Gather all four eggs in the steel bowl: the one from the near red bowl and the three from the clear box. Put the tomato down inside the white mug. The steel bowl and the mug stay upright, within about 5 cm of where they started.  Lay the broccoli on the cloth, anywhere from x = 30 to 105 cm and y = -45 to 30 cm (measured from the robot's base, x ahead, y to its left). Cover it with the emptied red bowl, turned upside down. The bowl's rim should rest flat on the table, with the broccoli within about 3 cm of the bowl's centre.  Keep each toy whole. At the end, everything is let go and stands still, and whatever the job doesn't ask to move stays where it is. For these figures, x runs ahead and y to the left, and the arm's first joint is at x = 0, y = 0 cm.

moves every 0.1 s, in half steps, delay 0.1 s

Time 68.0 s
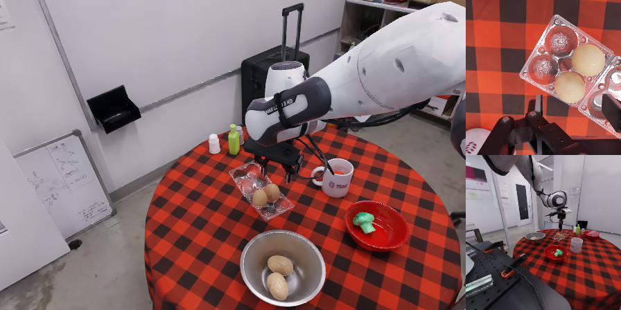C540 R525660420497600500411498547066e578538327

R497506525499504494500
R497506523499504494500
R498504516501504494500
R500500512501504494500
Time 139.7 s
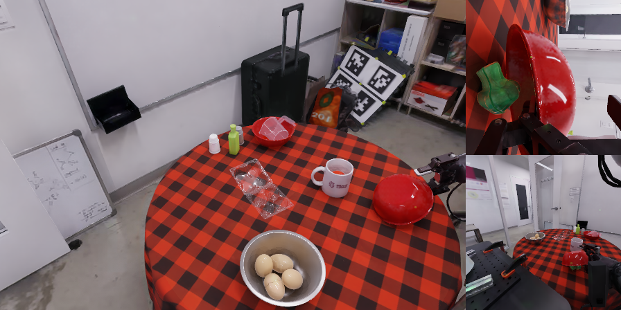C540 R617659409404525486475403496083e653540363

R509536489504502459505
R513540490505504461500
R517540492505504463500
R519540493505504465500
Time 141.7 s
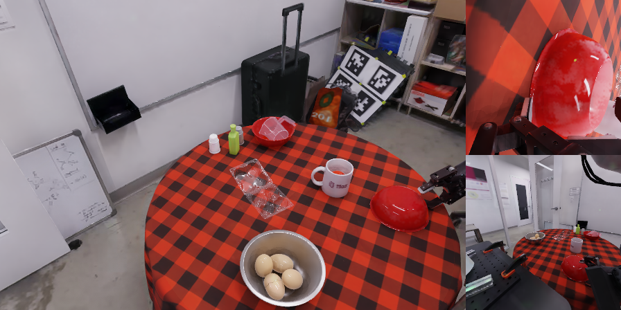C540 R631677409421560489440420492088e644536362

R551466507501502494500
R554452509503502490500
R551422507504502481500
R547394508503502477500
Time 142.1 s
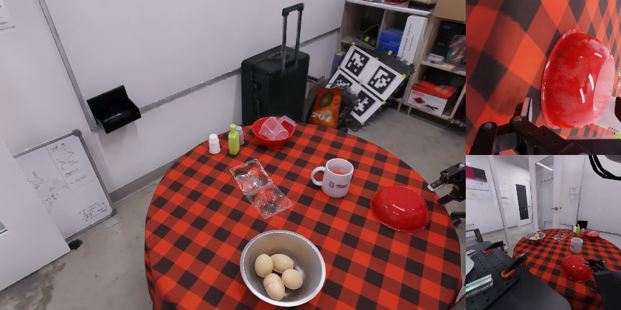C540 R639674411423563489438422491088e646533361

R539364503502504469500
R528346498503506465500
R515344492503508463500
R506350485503508465500
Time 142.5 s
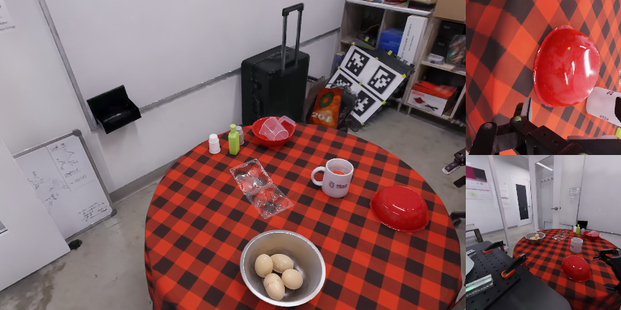C540 R646656414432573489428431488088e642520355

R499392480503508475500
R497436476502510486500
R501472476501510492500
R507494477499510492500
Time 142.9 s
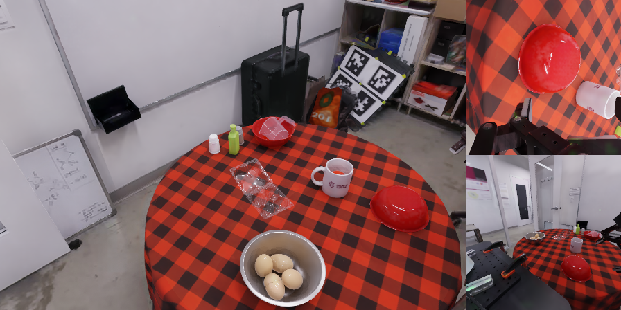C540 R644643414438578490423437487088e638508348

R508498483499508492500
R507496489499508494500
R501490494499506496500
R498486498
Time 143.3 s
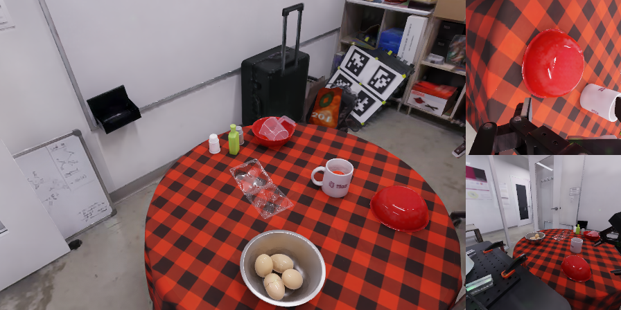C540 R646644411440579490421439489088e638507346

R498488500
R498492500
hold
hold
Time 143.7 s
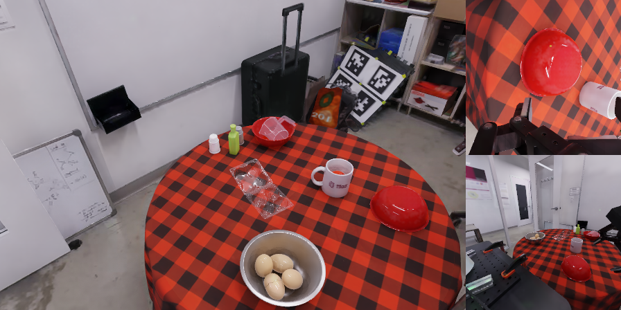C540 R645642411440580492421439490088e638505345

R502504502
R502504502
R502504502
R502504502
R502504502
R502504502
R502504502
R502504502
R502504502
R502504502
R502504502
R502504502
R501502504
R501502504
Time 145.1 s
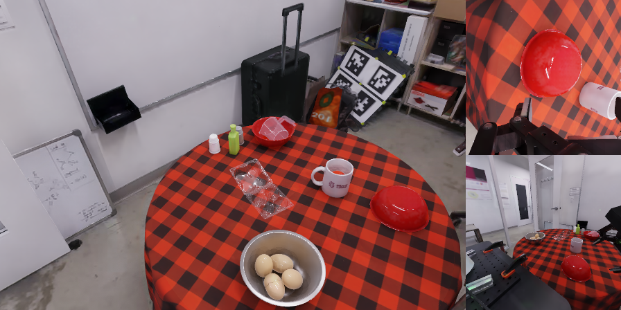C540 R645643411440580491421439490088e638505345

R501500504
hold
hold
hold
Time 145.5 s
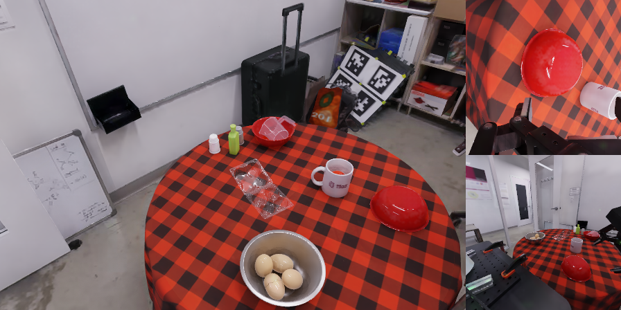C540 R646643411440580491421440490088e638505345

hold
hold
hold
hold
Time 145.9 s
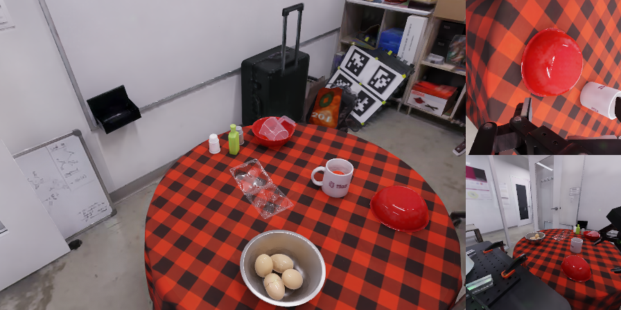C540 R646643411440580492421440490088e638506345

hold
hold
hold
hold
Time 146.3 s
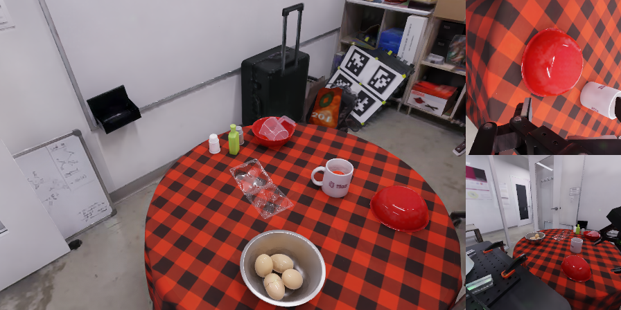C540 R646643411440580492421440490088e638506345

hold
hold
hold
hold
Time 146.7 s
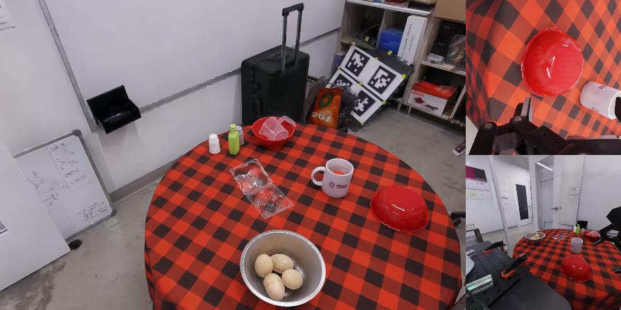C540 R646643411440580492421440490088e638506345

done
